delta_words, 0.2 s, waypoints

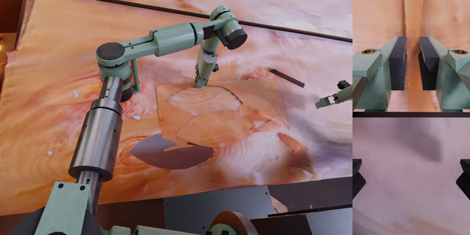R 642 732 441, -9 98 19, 96 3 28, 75. L 138 735 524, -2 100 6, 10 6 -99, 11. Camera 755, 6 89 44, 100 -6 0

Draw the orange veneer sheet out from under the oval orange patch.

R left 96 down 6 near 18 tipnear 2 ccw 15 tipleft 2 L right 0 tipaway 0 close 3
